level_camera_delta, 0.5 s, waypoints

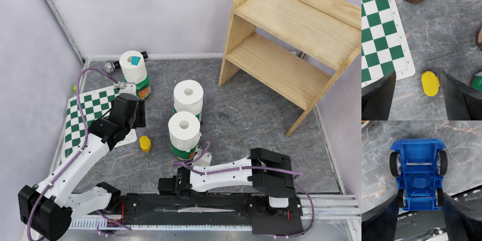R 27 921 238, 19 85 49, 94 -1 -34, 56. L -205 768 452, -4 63 77, 100 4 2, 60. Camera 951, -3 87 49, 100 3 0

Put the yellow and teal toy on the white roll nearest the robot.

R500500500500500500459 L530576440513477500507
